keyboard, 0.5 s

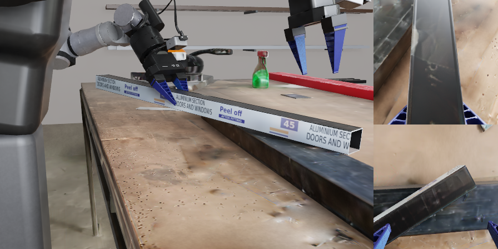R 250 56 771, 23 97 -5, 23 -11 -97, 103. L -15 160 1054, 50 68 -54, -73 -1 -68, 46. Camera 249, 0 21 98, 100 0 0

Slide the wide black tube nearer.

R> d5 f3 w17 i3 L> d17 w17 q4 x45
